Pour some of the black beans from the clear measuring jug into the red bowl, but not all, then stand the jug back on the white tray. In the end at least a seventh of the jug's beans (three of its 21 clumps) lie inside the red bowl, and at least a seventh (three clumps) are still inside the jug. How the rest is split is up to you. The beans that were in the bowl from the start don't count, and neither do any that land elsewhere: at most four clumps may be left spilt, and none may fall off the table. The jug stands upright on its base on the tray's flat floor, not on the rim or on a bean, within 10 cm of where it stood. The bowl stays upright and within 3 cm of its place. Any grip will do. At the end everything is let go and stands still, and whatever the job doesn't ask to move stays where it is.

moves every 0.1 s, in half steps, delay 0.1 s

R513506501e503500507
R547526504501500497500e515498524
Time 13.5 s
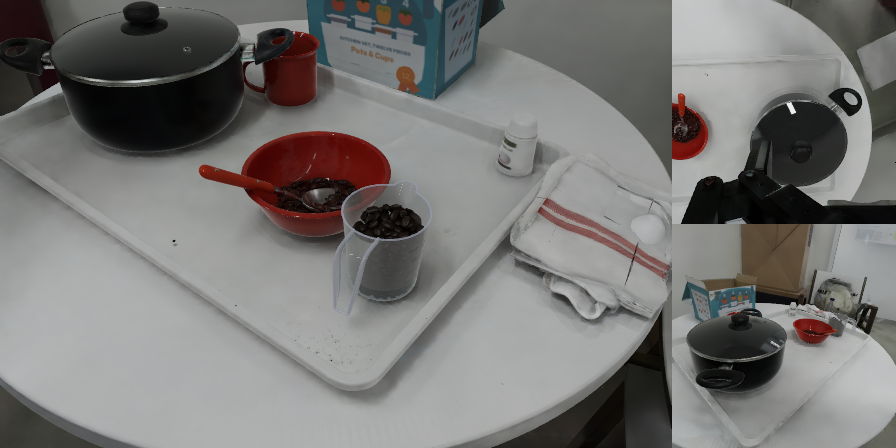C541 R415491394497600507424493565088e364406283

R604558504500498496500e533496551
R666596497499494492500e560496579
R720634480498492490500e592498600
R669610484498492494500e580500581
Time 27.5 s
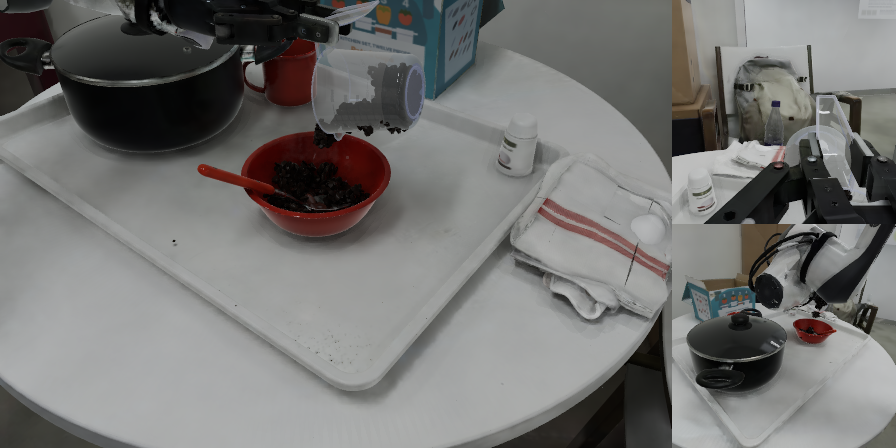C541 R507553379590506457457500410025e412450350

hold
hold
hold
hold
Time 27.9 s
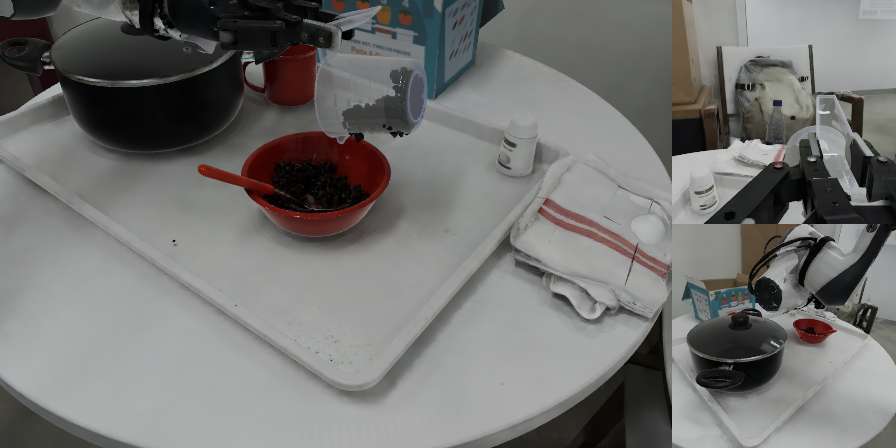C541 R508554379590506457457500410025e412451351

hold
hold
hold
R503504497500500504490
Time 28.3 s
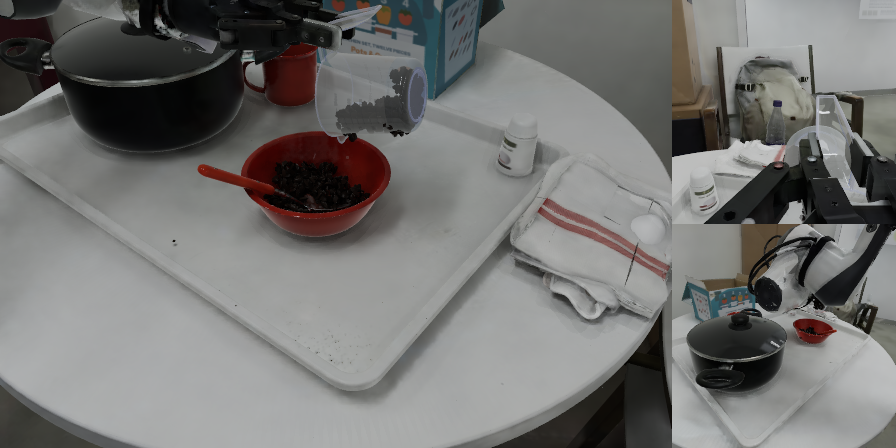C541 R508554379590505457457500410025e412451351

R507508495503500507490
R516516491508502518490
R524524485513504529490
R534518479519508540490
R537508475523512549490
R536498472525516553490
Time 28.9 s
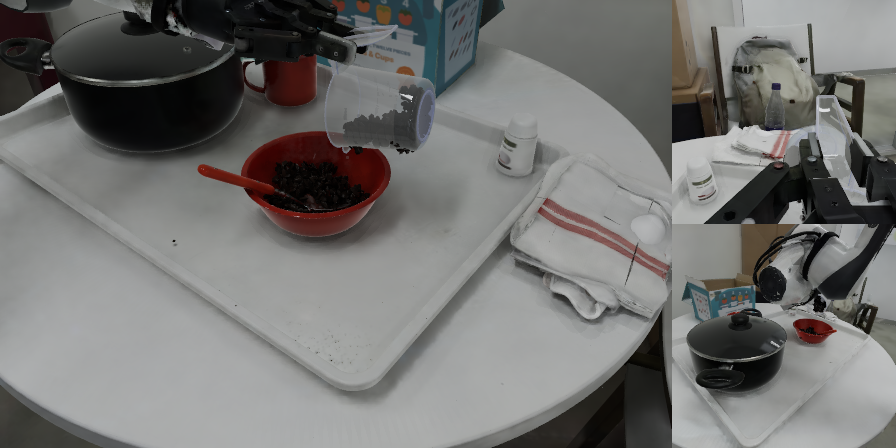C541 R512558377588517456455501411025e415449347

R531492471527518554490
R527494467527520554490
R523498466528520551490
R521502463529520548490
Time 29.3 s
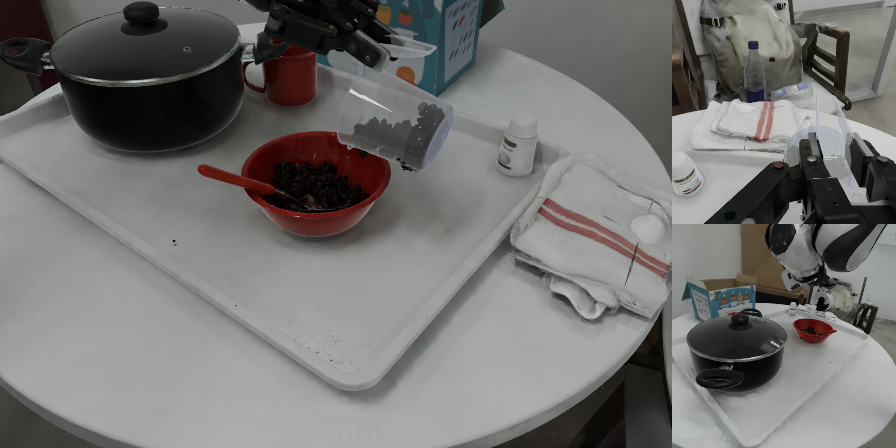C541 R518557371576542451445501416025e421442338

R518504462531520548490
R516506461534522544490
R515506459535524542490
R513506460536524539490
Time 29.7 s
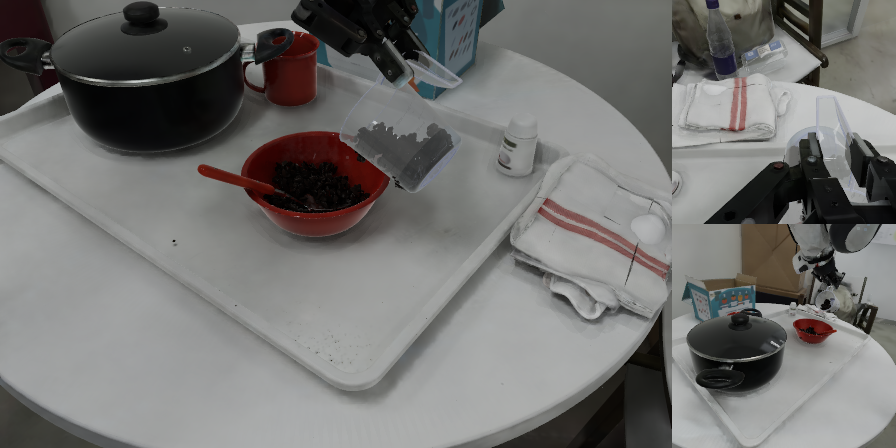C541 R523558363558564449434500425025e425438328

R511508460536524539490
R507510460539524536490
R505510461540526533490
R501512462540526528490
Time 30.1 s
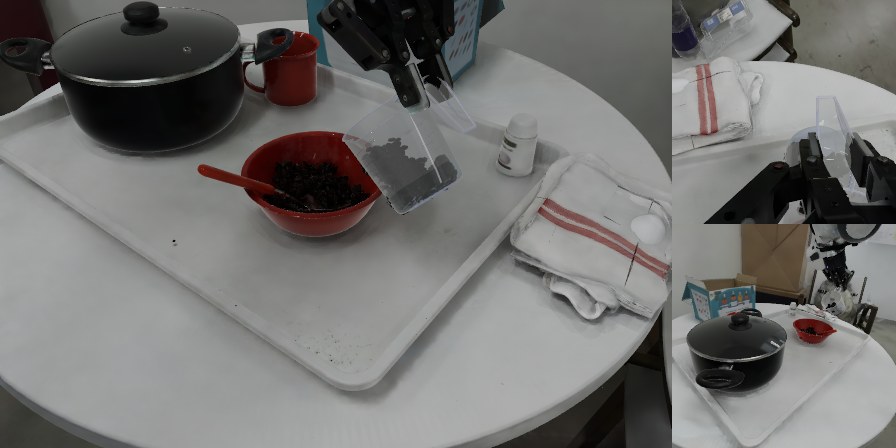C541 R525560353537580454423499437025e430436319

R500512463540528527490
R494514466541528524490
R490516467542530521490
R487520471543530519490
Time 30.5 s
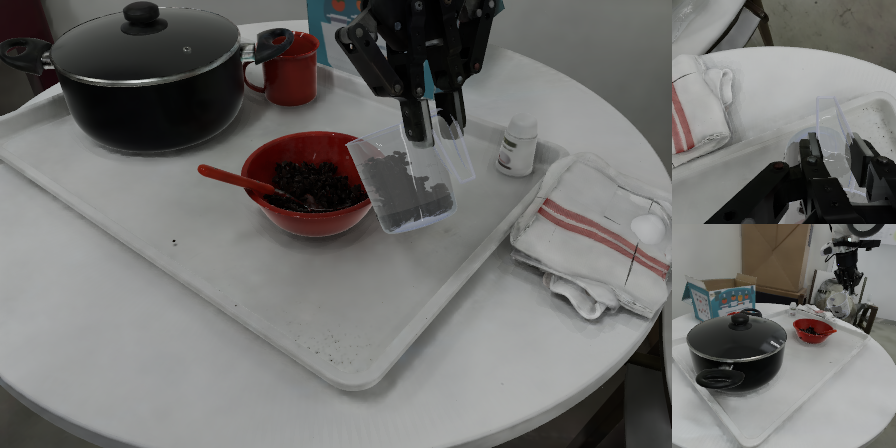C541 R525563345519591464413499451025e434436310

R483524470544532516490
R477528473543532514490
R475530476542534512490
R471532482543534508490
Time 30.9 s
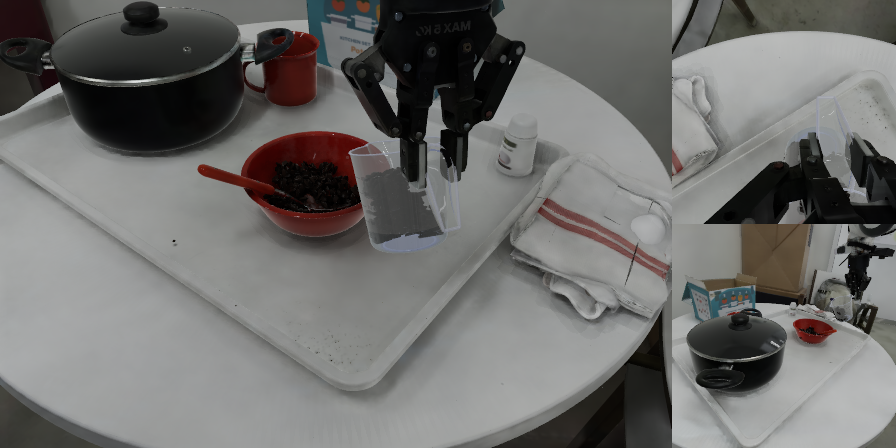C541 R523568338505598480405498469025e436435302

R470534487544534505490
R468538492543536504490
R467542494542536502490
R468546501539538499490
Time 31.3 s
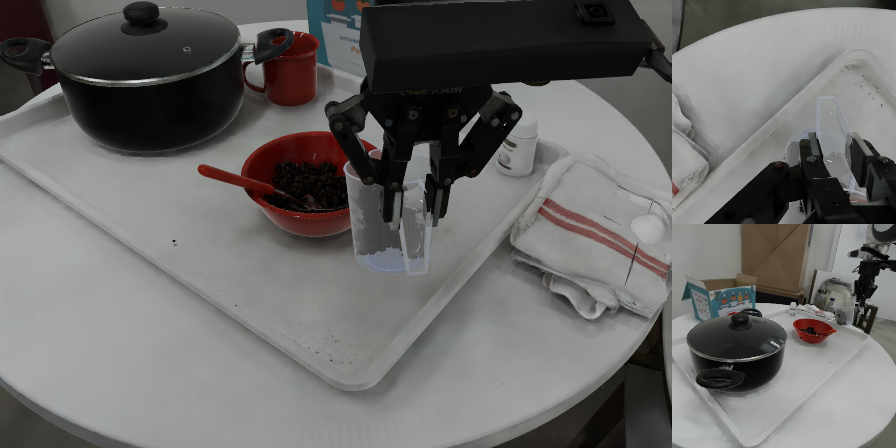C541 R519574334499600499401498489025e437436293

R467548505538538497490
R475532508527526497490
R481530510524524496490
R487524514519522494490
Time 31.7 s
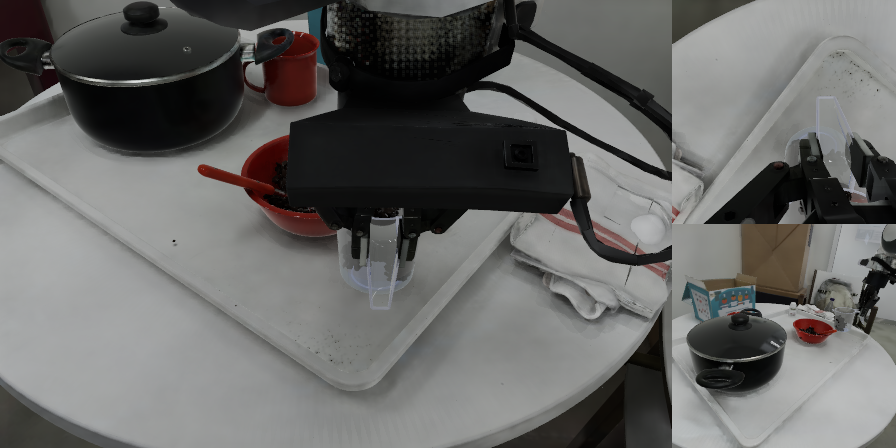C541 R514582333499599514400498506025e439437287

R491520515517520495490
R492520512513516495490
R498518510511514495490
R502516510509512496490
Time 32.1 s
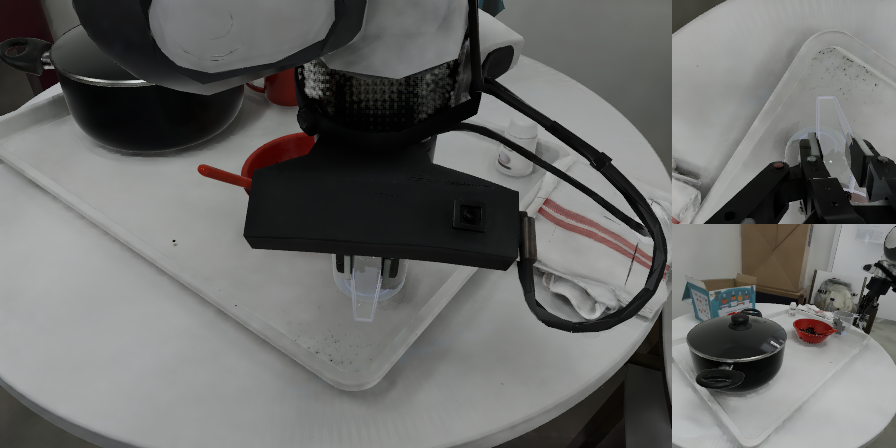C541 R511586333501598520401498513025e440439284

R504514509509510496490
R506508508507508495490
R508508508507508495490
R507508506505506496490
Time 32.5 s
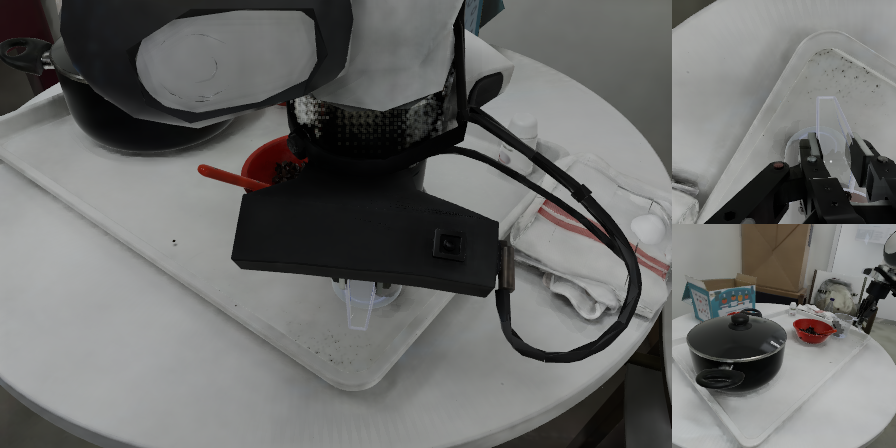C541 R510589334502598522401498516025e442441284

R509508505505506496490
R508504503505504496490
R510500502504504494490
R510498502502504495490
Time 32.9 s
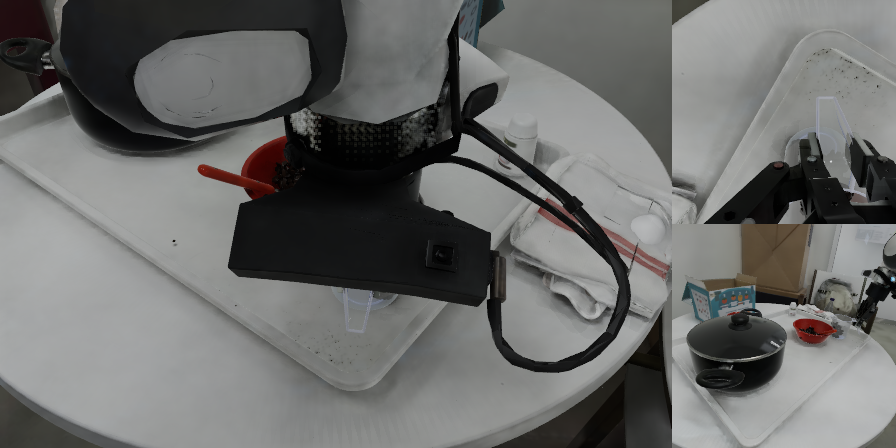C541 R510590334502597523401498517025e442442284

R510498502503504497490
R510498502503504497490
R507498501
R507498501
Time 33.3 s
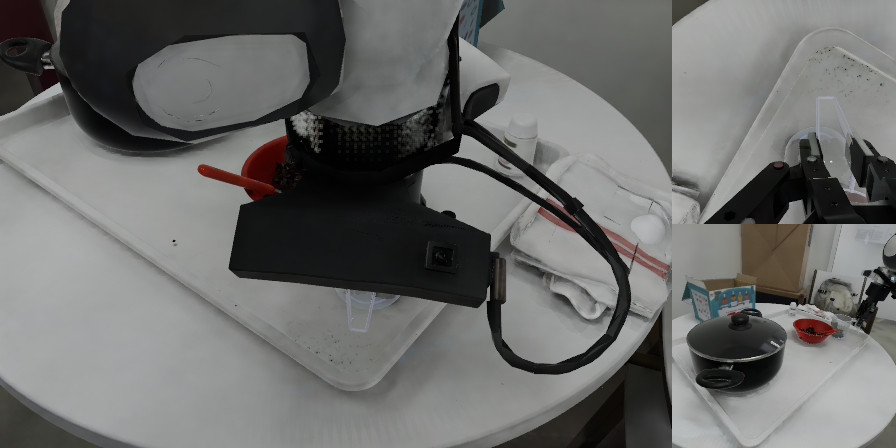C541 R511591334503597523402499518025e442443284

hold
hold
hold
hold
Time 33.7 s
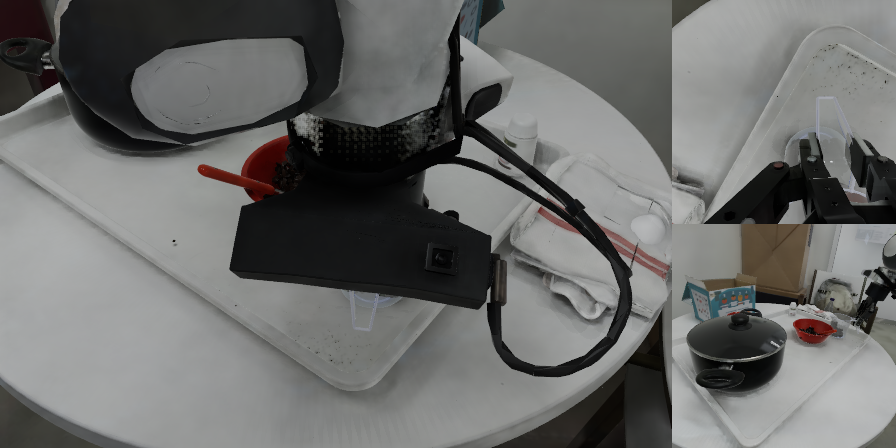C541 R511590335504597524402499519025e443443284

R500500500500498500540
R500500500500498500540
R500500500500498500540
R500500500500498500540
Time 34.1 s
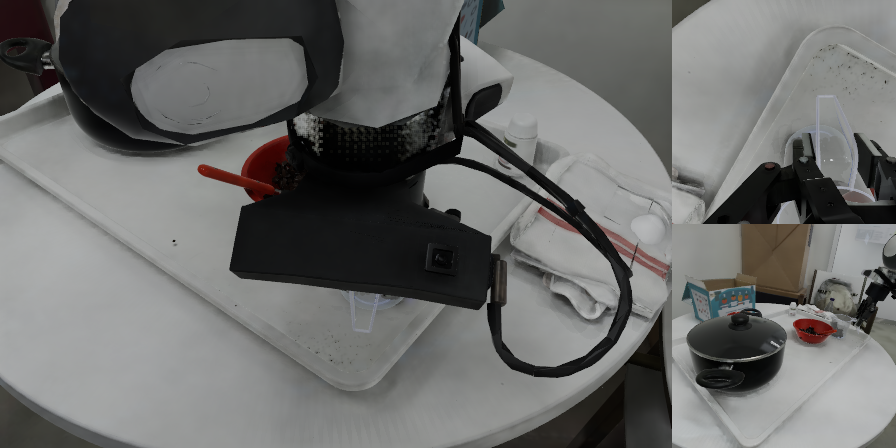C541 R511590335504597524402499519039e443443284

R500492500500498500540
R500484500500498500536
R500460500500498500527
R499436498500498500519
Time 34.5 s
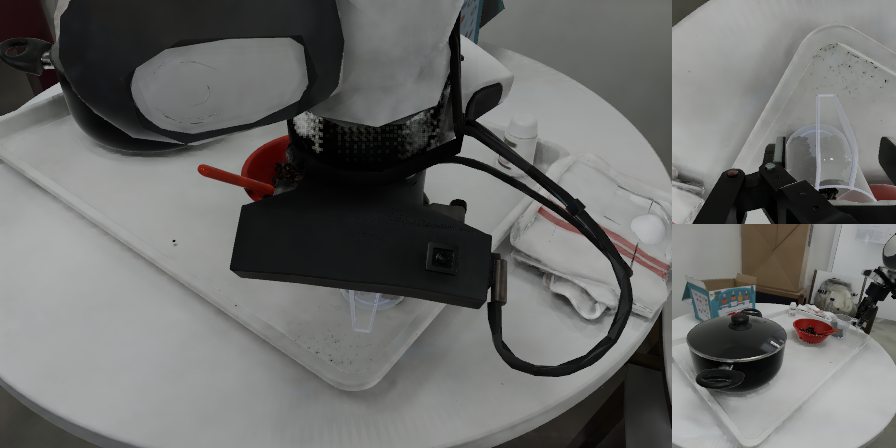C541 R512590335504597524402499519074e442442283

R496414495498498501510
R488402492
R481408491
R476420490495498504500
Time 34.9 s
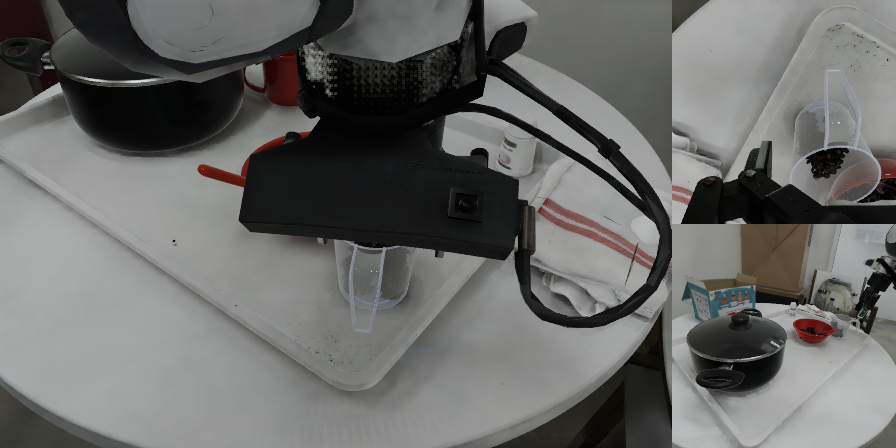C541 R514580336506597525402501520088e439437282

R474442489495498504500
R474460489497498503500
R476476490498498505500
R478486490498498505500
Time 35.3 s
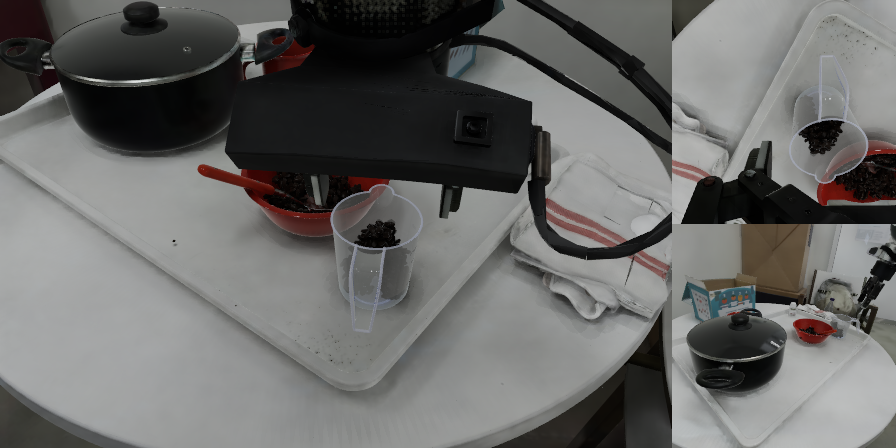C541 R514572336507597525402502520088e434432282

R481490491498496505500
R483492492497496503500
R484492494497498503500
R484492494
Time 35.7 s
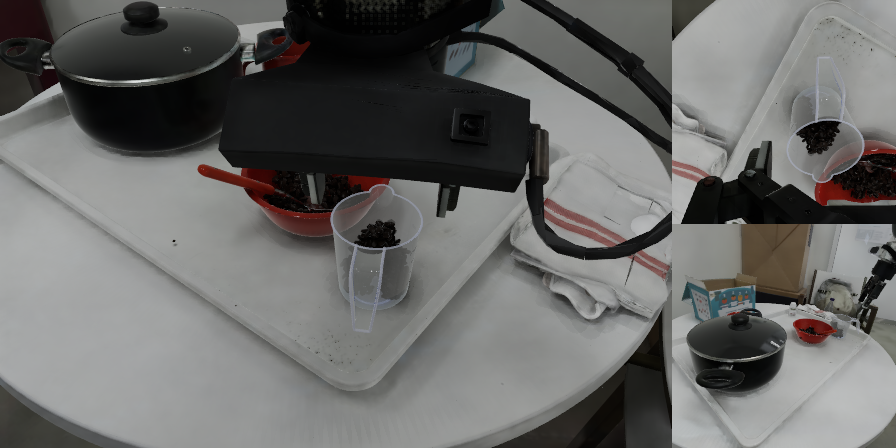C541 R513571335506597525402501519088e433431282

R487492495
R490492496
R495494498
hold
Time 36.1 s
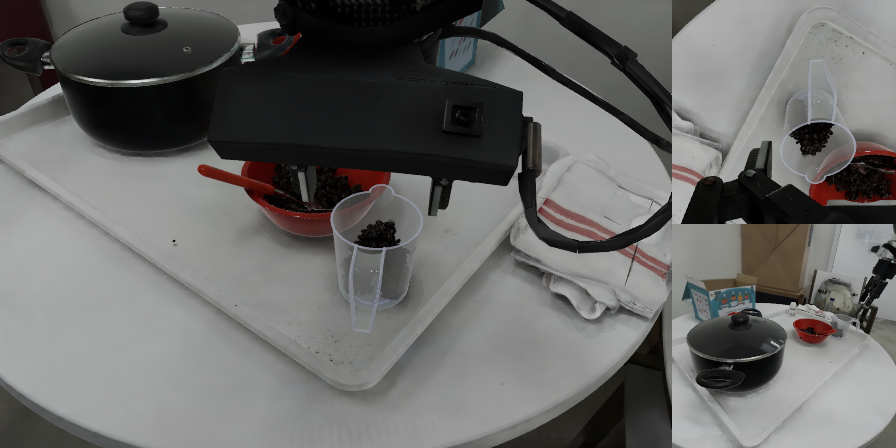C541 R511570335505597524402500519088e432430282

hold
hold
hold
hold
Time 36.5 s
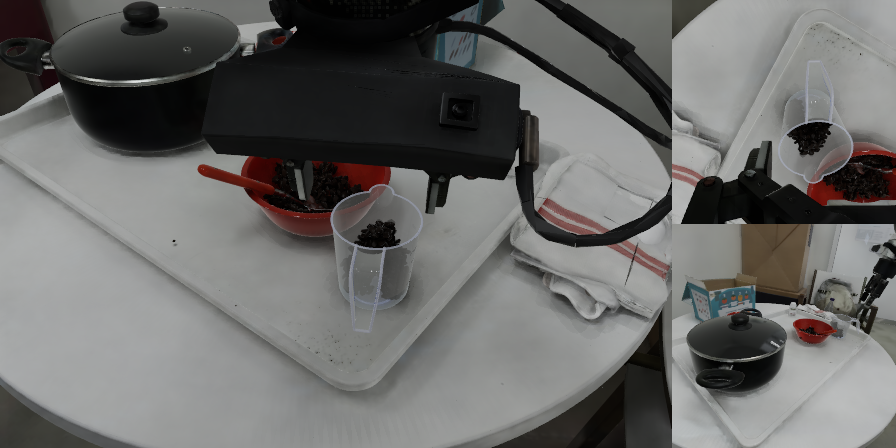C541 R511570334505597524402500519088e432429282

hold
hold
hold
hold
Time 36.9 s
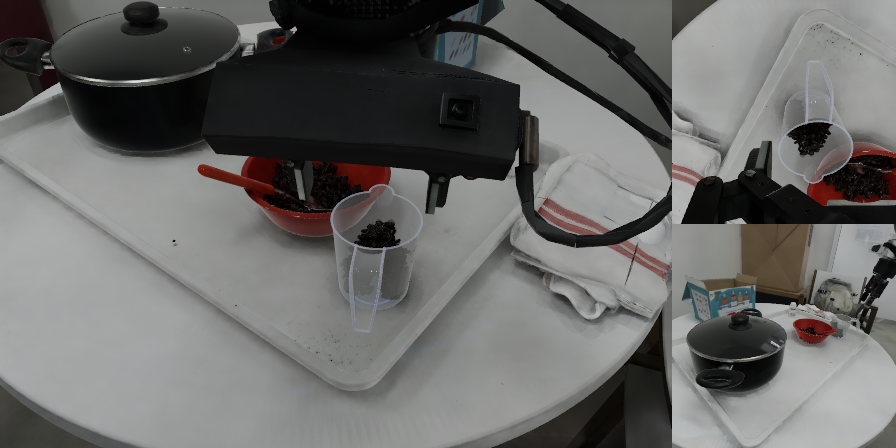C541 R511570334505597524402500519088e432429282

hold
hold
hold
hold
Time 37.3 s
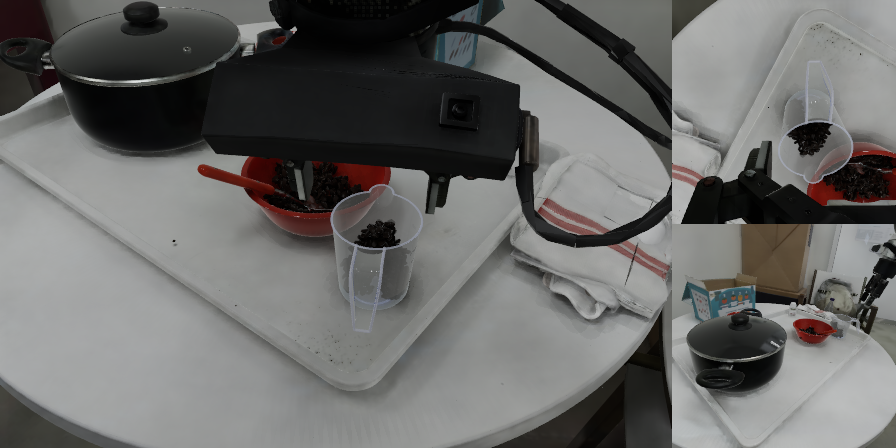C541 R511570334505597524402500519088e432429282

hold
hold
hold
hold
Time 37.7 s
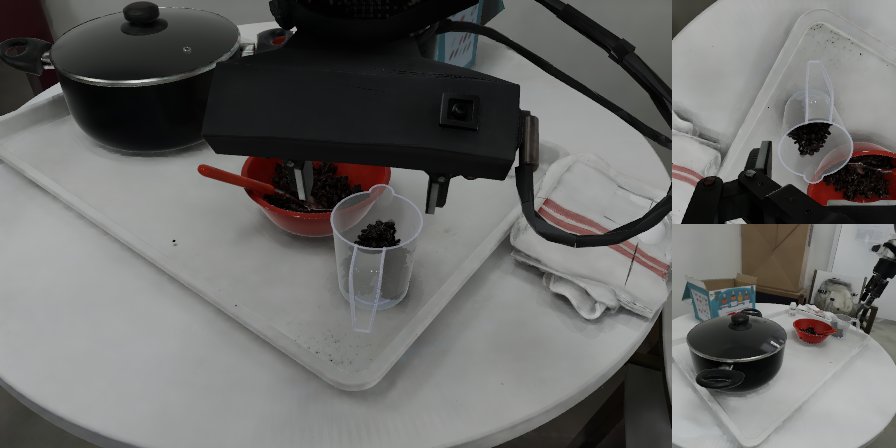C541 R511570334505597524402500519088e432429282

done
